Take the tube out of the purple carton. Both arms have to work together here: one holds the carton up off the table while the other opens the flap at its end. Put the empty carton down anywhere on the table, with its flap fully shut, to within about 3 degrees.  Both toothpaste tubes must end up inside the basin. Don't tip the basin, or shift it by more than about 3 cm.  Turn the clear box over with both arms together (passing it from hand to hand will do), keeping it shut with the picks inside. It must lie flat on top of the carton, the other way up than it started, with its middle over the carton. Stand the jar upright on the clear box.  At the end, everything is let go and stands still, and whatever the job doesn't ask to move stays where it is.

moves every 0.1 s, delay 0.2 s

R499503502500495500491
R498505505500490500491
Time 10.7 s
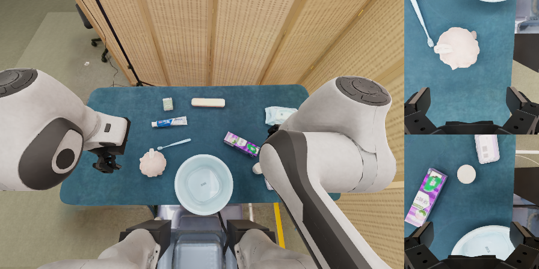C567 R558628284499600497498497400085e558539169 L434625286499600498498498400085e433540169

R497512511501480500494
R496516516501472500500
R495519518501468501500
R495519518500467501500
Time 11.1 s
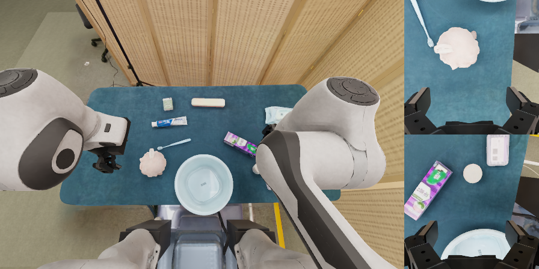C567 R556632287500600498526498404076e560538173 L434625286499600498498498400085e433540169

R495518518500467501500
R495518519501467500500
R494519519501466500500
R495519518501466501500
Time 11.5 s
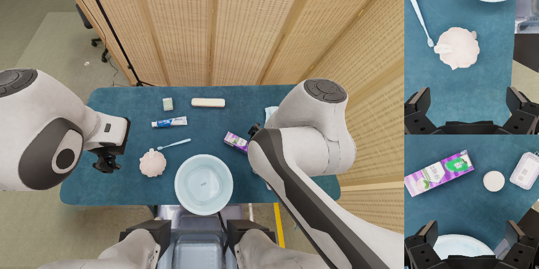C567 R554640294500600498570499428076e563535184 L434625286499600498498498400085e433540169

R495519518500467501500
R496518519501467501500
R495519518496467499500
R495519518493468497500
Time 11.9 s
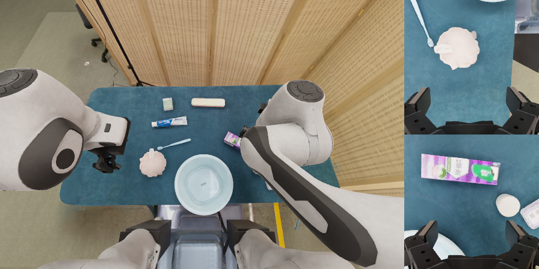C567 R551648301500600500596500472076e563533196 L434625286499600498498498400085e433540169

R495518520490468496500
R495517520491468496500
R496517517491468496500
R495517517491468496500
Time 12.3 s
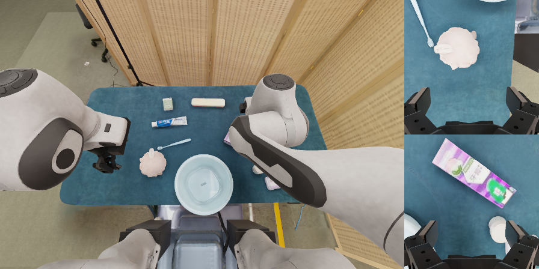C567 R549656308508599489598495520076e559533212 L434625286499600498498498400085e433540169

R495518517490468496500
R496517519491468496500
R496517518492469496500
R495516516492470496500
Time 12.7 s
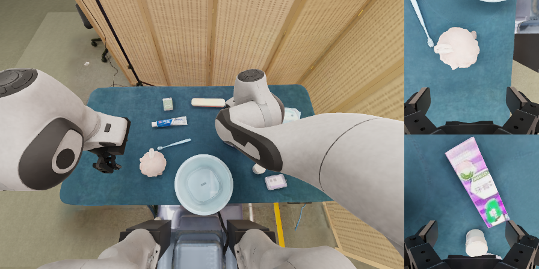C567 R547663315520597483576495565076e553536227 L434625286499600498498498400085e433540169

R497512512493479497500
R498508509496487498500
R501502504498494500500
hold
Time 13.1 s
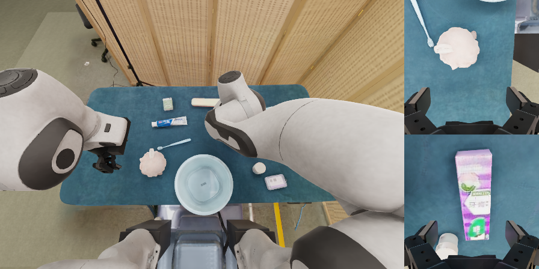C567 R546669320529594483551500586076e548540235 L434625286499600498498498400085e433540169

hold
hold
hold
hold
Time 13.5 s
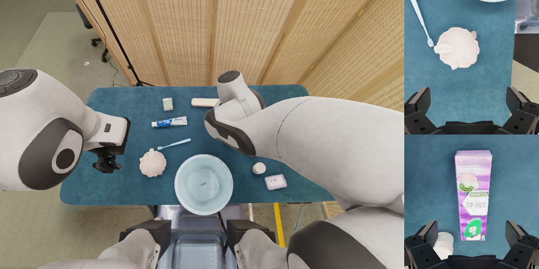C567 R546669320529594483550501587076e548540237 L434625286499600498498498400085e433540169

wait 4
R502507499
R505514498
R511532495
R515544494
R517548493
R515544494
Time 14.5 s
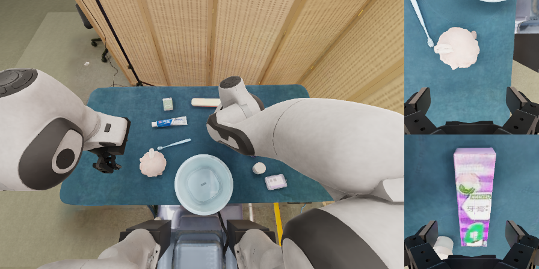C567 R550682318529594482550501586076e547543242 L434625286499600498498498400085e433540169

R511532496
R509525496
R505514499
R503508499
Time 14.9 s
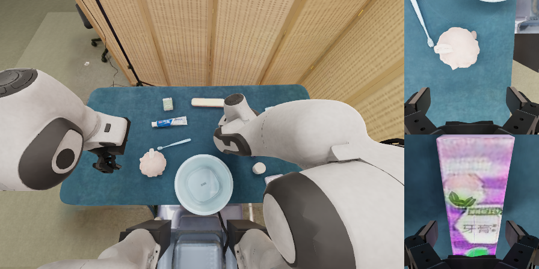C567 R554694316529594482550501587076e546547248 L434625286499600498498498400085e433540169

R501503500501500499460
R502502500501500499460
R501502500501500499460
R501501501500500500460
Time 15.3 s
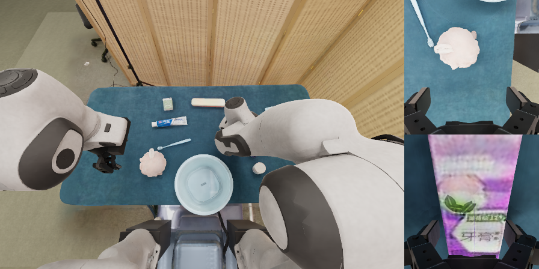C567 R555696315529594482550501586063e546548250 L434625286499600498498498400085e433540169

R501501501500500500460
R501501500500500500460
R501501500500500500460
R501501500500500500460
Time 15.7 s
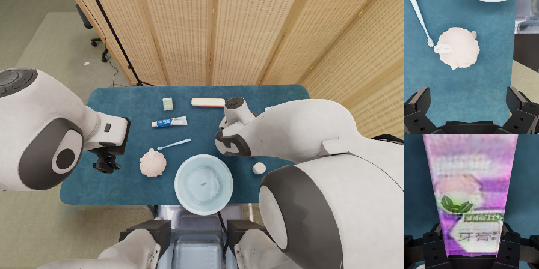C567 R555696315529594482550501586050e546548249 L434625286499600498498498400085e433540169

R501492500
R501483500
R500458500
R499440499
R498437498502507501490
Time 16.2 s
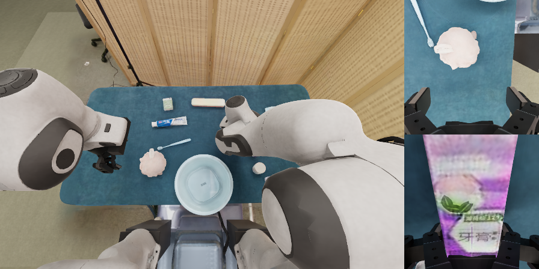C567 R555686316529594483550500586050e549544243 L434625286499600498498498400085e433540169

R498448497504515501490
R495469493506524502490
R492479489507530503490
R487487483508531504490
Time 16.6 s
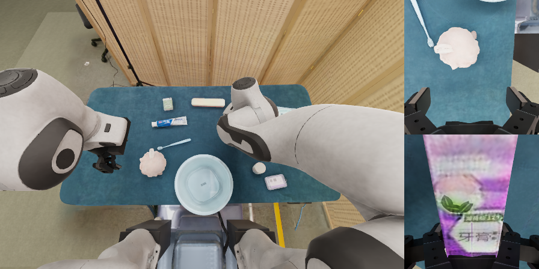C567 R554668316524595482568496573050e553538231 L434625286499600498498498400085e433540169

R484489480509531504490
R481491477509531504490
R480492477509532503490
R481492478509532503490
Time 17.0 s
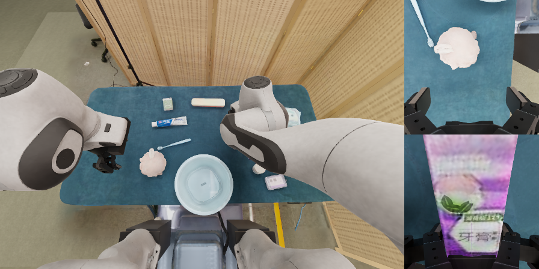C567 R548664307510599487596494528050e557534219 L434625286499600498498498400085e433540169

R482492478509531503490
R482492478509531504490
R482491479509531503490
R483492479503531505490 L508505498500499498500
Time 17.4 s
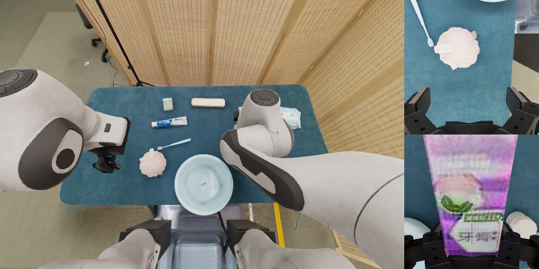C567 R541662300502600495599497486050e560533208 L434625286499600498498498400085e433540169

R484492478497531506490 L517509495499498495500
R484492481494532508490 L538521490499495490500
R483491482495532508490 L552528486499493487500
R483492480495531508490 L561534484499493484500
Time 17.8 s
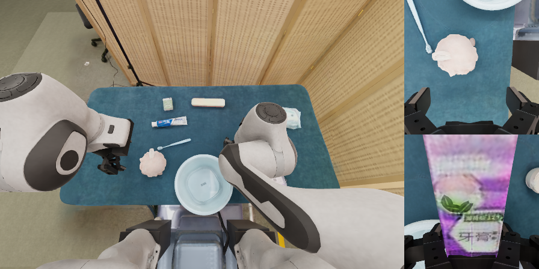C567 R534659292492600495581504441050e562533197 L441629284507600496502496400085e432540169

R485492479495531508490 L561534484499492484500
R484492480494531508490 L561533487499492483500
R484492481495531508490 L562534488498492484500
R485493481495530507490 L560534493498492484500
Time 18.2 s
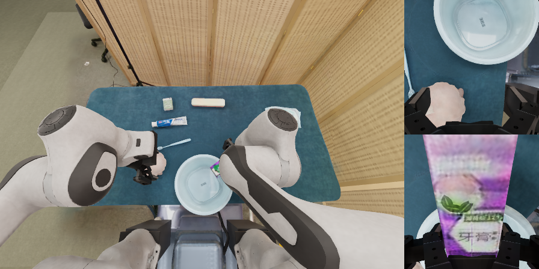C567 R528656284477597495544505410050e564534189 L467642277530595496512492401085e428539171

R485493482496529506490 L558533498499492485500
R489495487497520505490 L543524501500495489500
R493496492498513503490 L528516501500497493500
R497497497499506502490 L511503502500498496500
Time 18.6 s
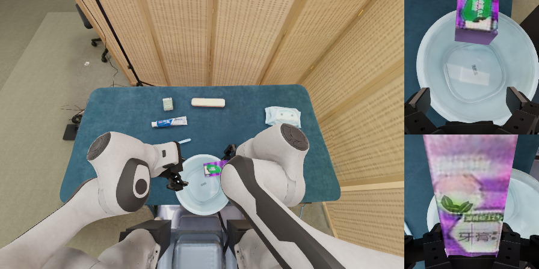C567 R522654277467595499506501400050e566536179 L489656274548588498520487403085e425535182

R499498499 L504501501
hold
hold
hold
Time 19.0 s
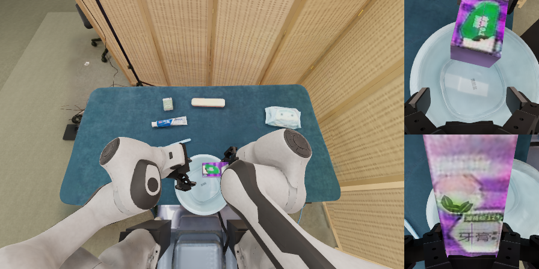C567 R521654277466594500501500400050e566537177 L492656275551586499521486403085e426534189

L513503500
L527506500
L536509500
L535509499
L519504494
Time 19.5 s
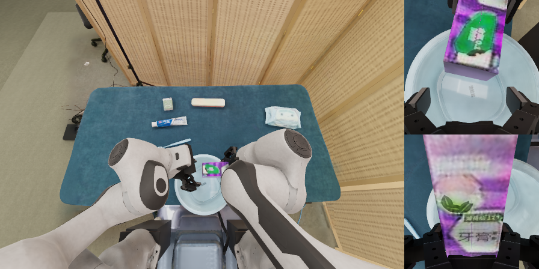C567 R521654277466594500501500400050e566537176 L501658275551586499521486403085e428533193

L506501490
L497499486
L499499483
L501499487
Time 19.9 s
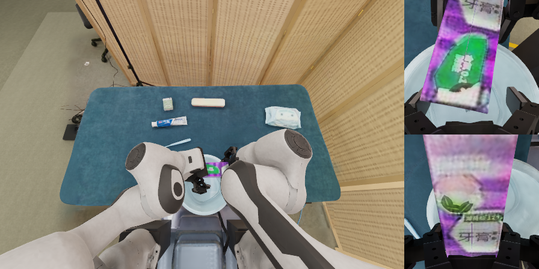C567 R521654276466594500501500400050e566537176 L505660272551586499521486403085e431533196

R501500504 L501499491
R502500506e493499501 L498499493
R502500506e493499501 L495498493
R503500506 L490496493
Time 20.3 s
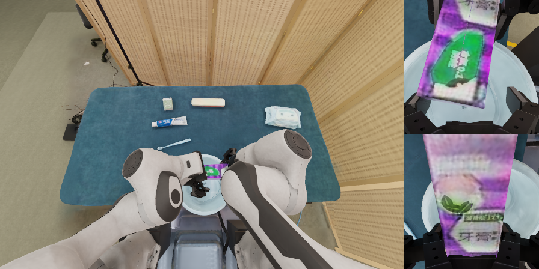C567 R521654275465594498502499400050e566537175 L504660270551586500522487403085e429533192

R503500507 L487494494
R502500506 L487489494
R502500506 L487486494
R502500506 L491481493e493508469
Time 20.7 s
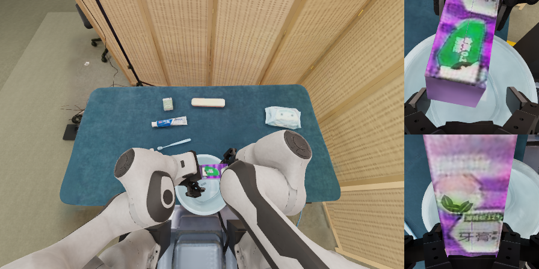C567 R521654275465594499502499400050e565537175 L499657270551586500522487403085e426534187

R502500506 L495478493e496509468
R501500506 L502477493
R500499506 L507478493497502500500
R500499506 L512482494497502500500
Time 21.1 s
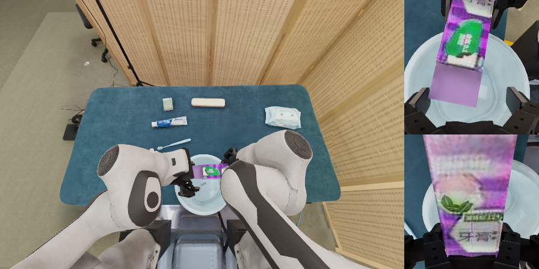C567 R521654275465594499502499400050e565537175 L495649270552586501522488403085e423537178

R499498506 L514485494
R499498505e494499501 L513491495
R499498505e494499501 L511495496
R499498505 L507498506
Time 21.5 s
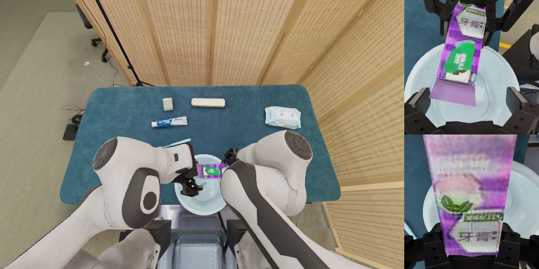C567 R522654275466594499502500400050e564537175 L500642270552586499521486403085e423538175

R499498505 L505500516
R498499503 L491505515502504499500
L479509509505507498500
R500497499500500495490 L470521501507509496460
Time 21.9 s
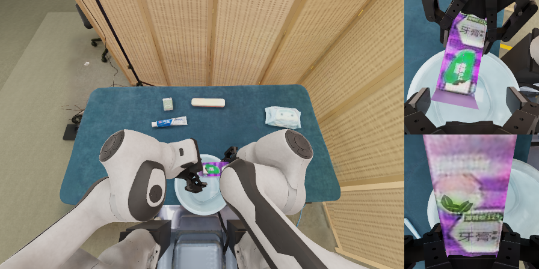C567 R521653277466594500501501400050e563537175 L501642275552585498518487403085e425536179

R500493500501500490490 L470530501508510495460e500497510
R500487499501500482490 L476540503507508495460e506492527
R501484499500500479490 L483541503506506496460
R500482500500500476490 L495533503504504498460
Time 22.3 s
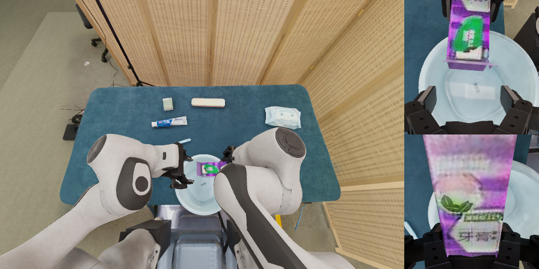C567 R521651277478597501501501400050e560538173 L489654276557582500505496400063e425535185

R498482501500501476490 L502525502502502499460
R497485500500501476490 L509515502501501499460
R495486501499500477490 L509511502500500499470
R496490502499500484490 L507507501500500500479
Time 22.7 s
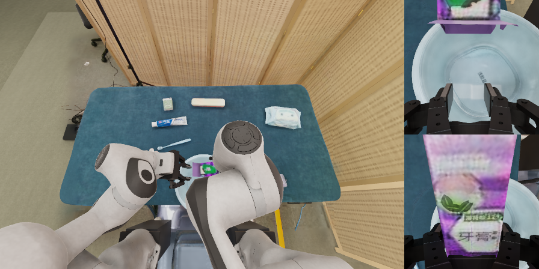C567 R520644276511599502501501400050e553539171 L488665276559581500501500400027e429533197

R498493502500501490490 L505503501500500500488
R502498501500501495490 L503501501
R502500500
hold
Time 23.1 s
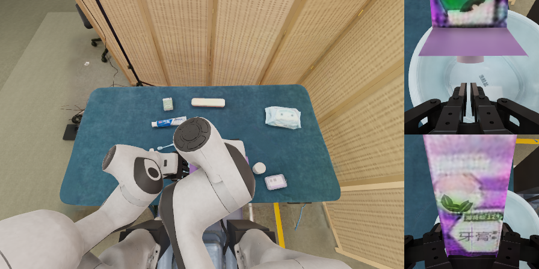C567 R518641276527596501501501400050e549538174 L490667276559581500501499400006e431532201

R502500501e496502497
Re496502496
hold
hold
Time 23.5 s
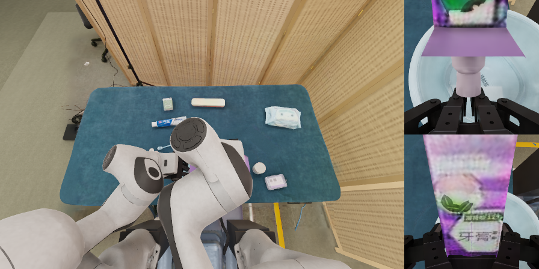C567 R518641277528596501501500400050e548538174 L490667276559581500501500400006e431532201

hold
hold
R503505500500500509490 L496497500500500505500
R505511500500500518490 L492493499500500509500
R509519500501499527490 L489485499500500516500
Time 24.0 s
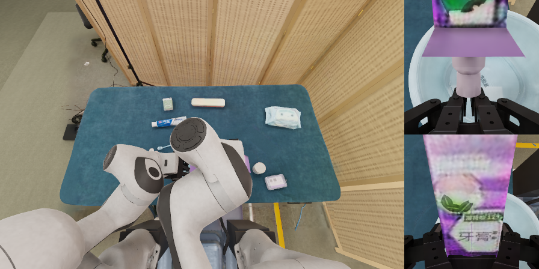C567 R518642277525597500501500400050e549538173 L490667277557582500501500400006e431532199

R508523498501499531490 L486482498500500520500
R504523499500500531490 L487483499500500520540
R502520500500500528490 L490485499499500516540
R498513501500500517490 L493489500500499509540
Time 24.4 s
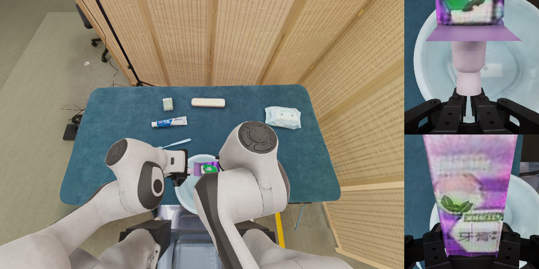C567 R522650276483599501501501400050e557539171 L486661276536593500500500400010e430533190

R499508501500500510490 L495491501500499505540
R498503500500500503490 L502494499500500502533
L507495500500500501525
L518494501500500500517
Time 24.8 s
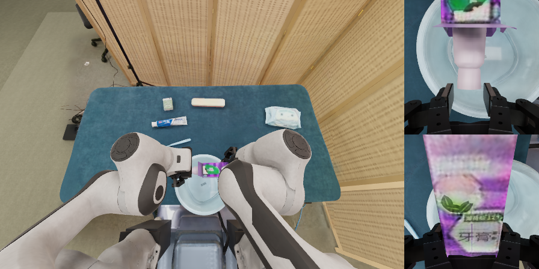C567 R521653277466594500501501400050e562537174 L485657276528596500501500400043e431534184

L523495500500500500508
L522496500
L516498501
L506500501500499500460
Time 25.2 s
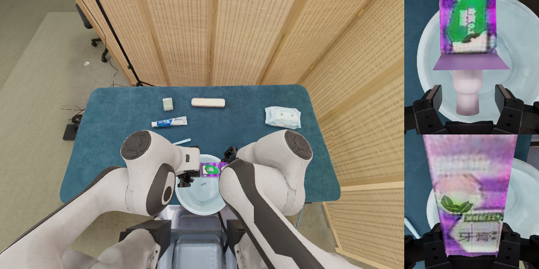C567 R521653277466594501501501400050e562537174 L494655276528596500500500400060e433534186

Re494500499 L503500501500499500460
Re494500499 L500500501501500500460e504501497
L500500500501500500460e504501497
L499500500500500500462
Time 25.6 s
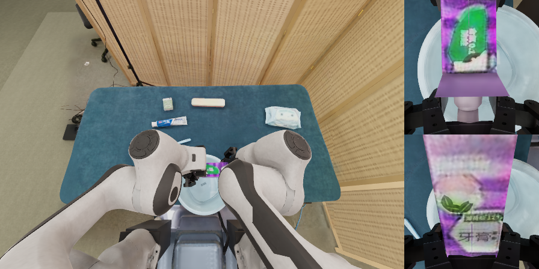C567 R521654277467594501500501400050e562537174 L495655276528596500500500400038e433534186

L498499500500500501471
L498500500500500501475
L499501500500499501475
L499501500500500500475
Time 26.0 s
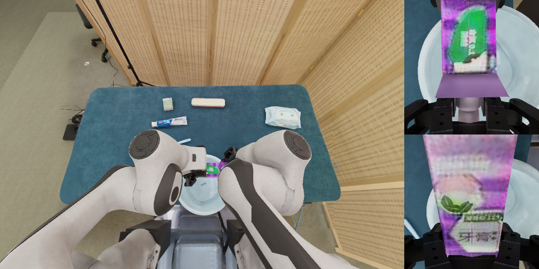C567 R521654277466594501501501400050e561537174 L495655276527596500500500400025e434534186

R507500500 L498501500
R514500501 L497501500
R532500501 L493500500
R544499500 L491500500
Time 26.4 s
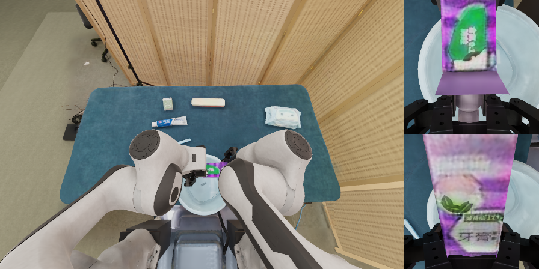C567 R523654277466594500500501400050e561538174 L495655276527596500500500400025e434534186

R550500499 L490499500
R547500498 L492498500
R533501499 L494504487500500501490
R522501499 L495511474
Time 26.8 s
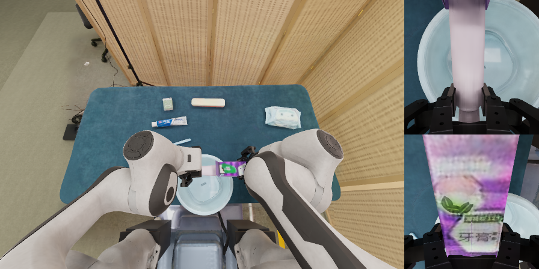C567 R542653277466594501500501400050e559538172 L491655276527596500500500400025e433535184

R508501499 L498532474500499503490
R503502499 L502546485501499503490
L504559497500500504490
L504558502501500503490
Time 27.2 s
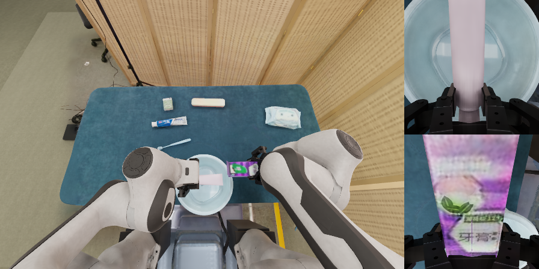C567 R547653277466594501500501400050e559538172 L488667267523597500501499400025e435535188

L504548504
Re494499501 L505540503
Re493499501 L505527503
L503520503
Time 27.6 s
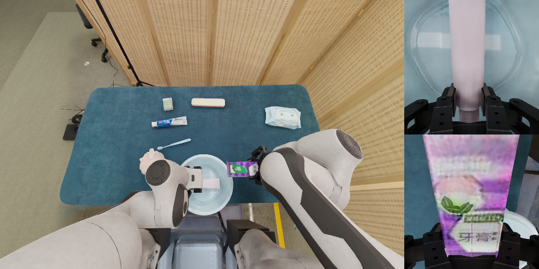C567 R547653277466594501501501400050e558538172 L489688267519598500501500400025e446534213

L503509502
L503504501
L503501501500500499521
L502501502500500499521
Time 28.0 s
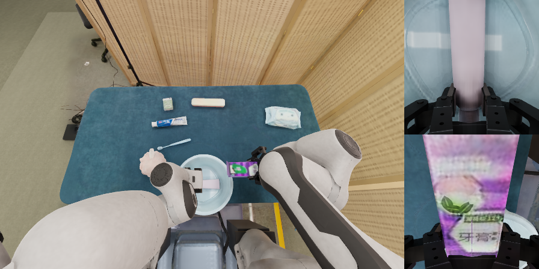C567 R547654277466594501501501400050e557538172 L489694267520598500501500400025e452537224

L502501501500500499521
L503500501500500499513
L503500501500500500505
L502500501
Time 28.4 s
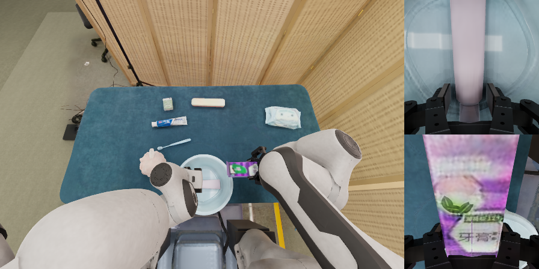C567 R547654277466594501501501400050e557538172 L489694267521598500500500400046e452537224

hold
hold
hold
hold
